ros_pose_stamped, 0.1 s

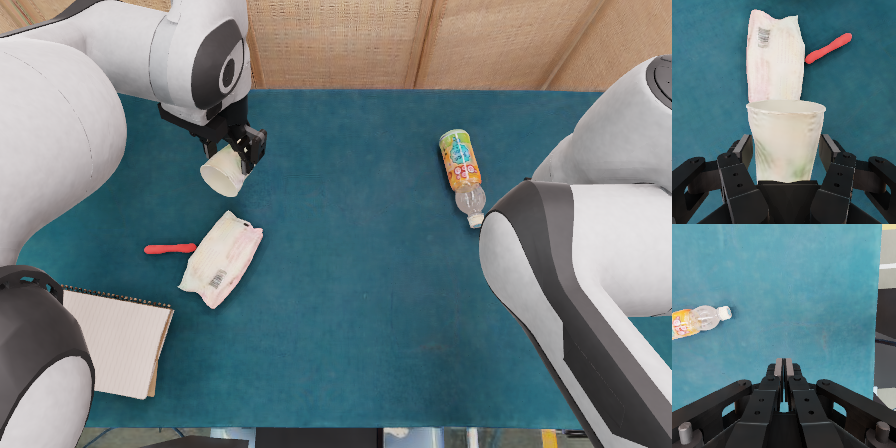R 381 -235 294, 0 0 -100, -100 1 0, 2. L 534 195 184, -23 8 -97, 37 93 -1, 60. Camera 169 -10 868, 36 2 -93, 8 -100 1
right_pose: {position: {x: 0.3805, y: -0.2346, z: 0.2937}, orientation: {x: -0.704, y: 0.710, z: -0.003, w: 0.000}}
right_gripper: {position: 0.0016}
left_pose: {position: {x: 0.5342, y: 0.1945, z: 0.1838}, orientation: {x: -0.188, y: -0.975, z: -0.019, w: 0.120}}
left_gripper: {position: 0.0598}

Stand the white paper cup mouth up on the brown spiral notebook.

right_pose: {position: {x: 0.3803, y: -0.2345, z: 0.2937}, orientation: {x: -0.704, y: 0.710, z: -0.003, w: 0.000}}
right_gripper: {position: 0.0000}
left_pose: {position: {x: 0.5125, y: 0.2123, z: 0.1891}, orientation: {x: -0.174, y: -0.967, z: -0.022, w: 0.186}}
left_gripper: {position: 0.0596}
